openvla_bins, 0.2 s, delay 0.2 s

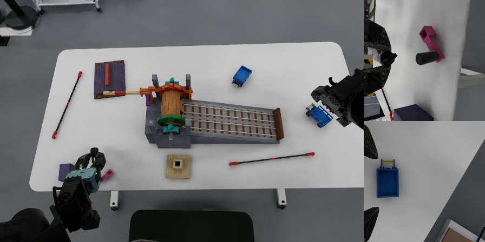R 481 -34 830, 32 18 93, 58 74 -34, 79. L -293 112 836, -9 -44 90, -99 16 -2, 24. Camera 860, -4 -39 -92

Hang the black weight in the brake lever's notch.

128 128 128 128 128 128 216 128 127 128 126 131 123 0
